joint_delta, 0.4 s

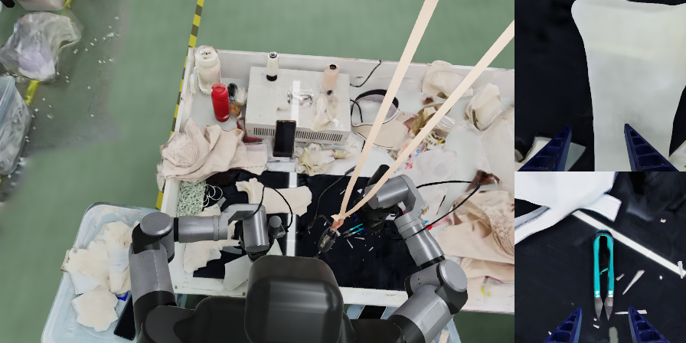R joints -49 -54 34 -79 -67 90 -5, 408 -301 65, 0 0 -100, -86 -51 0, 41. L joints -68 36 -73 -101 64 85 70, 300 59 28, 0 -1 -100, -88 -48 0, 49. Camera -7 36 1307, 43 2 -90, 7 -100 1

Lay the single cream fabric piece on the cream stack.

R500500500500500500500501 L506496495509492492505499
